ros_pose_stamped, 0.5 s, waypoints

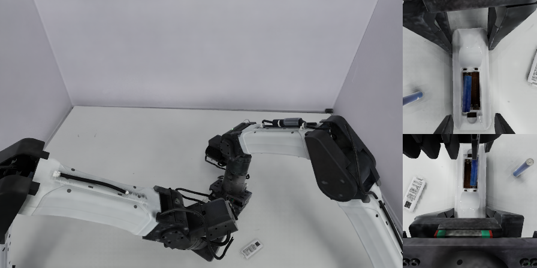R 241 -65 15, -42 19 -89, 50 86 -5, 50. L 161 -17 57, 42 -26 -87, -54 -84 -1, 40. Camera -165 1 671, 76 0 -66, 1 -100 2
right_pose: {position: {x: 0.2412, y: -0.0653, z: 0.0155}, orientation: {x: -0.258, y: -0.937, z: -0.038, w: 0.233}}
right_gripper: {position: 0.0501}
left_pose: {position: {x: 0.1607, y: -0.0174, z: 0.0567}, orientation: {x: 0.928, y: -0.273, z: 0.246, w: 0.066}}
left_gripper: {position: 0.0396}

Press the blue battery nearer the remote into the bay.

right_pose: {position: {x: 0.2420, y: -0.0636, z: 0.0143}, orientation: {x: -0.254, y: -0.938, z: -0.040, w: 0.233}}
right_gripper: {position: 0.0397}
left_pose: {position: {x: 0.1608, y: -0.0171, z: 0.0595}, orientation: {x: 0.928, y: -0.269, z: 0.249, w: 0.067}}
left_gripper: {position: 0.0400}
